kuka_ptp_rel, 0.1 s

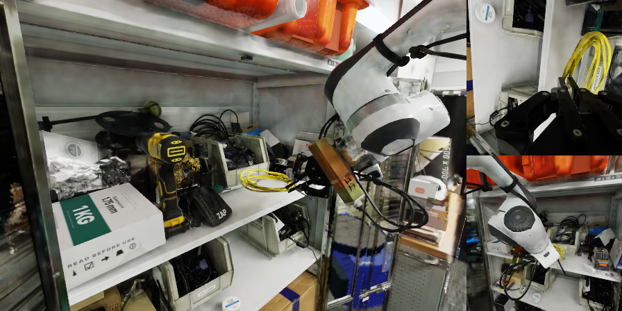R joints 15 -4 -10 -136 97 168 -20, 607 28 390, 70 30 -64, 59 25 77, 8. Camera 167 442 603, 86 -46 -21, -47 -88 1

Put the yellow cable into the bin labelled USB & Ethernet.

PTP_REL {A1 0.01, A2 -0.04, A3 0.01, A4 -0.07, A5 0.04, A6 0.02, A7 -0.03}
GRIP(0.3)
